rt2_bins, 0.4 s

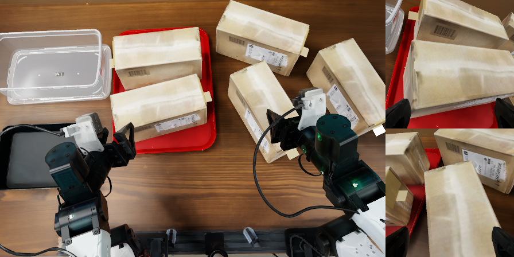R 293 -139 212, 81 29 -51, 24 -96 -17, 72. L 266 251 202, 84 -23 -48, -1 -91 41, 72. Camera 34 67 920, 30 1 -95, -4 -100 -2

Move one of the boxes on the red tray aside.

0 143 162 120 139 163 147 64 136 132 126 115 154 118 64
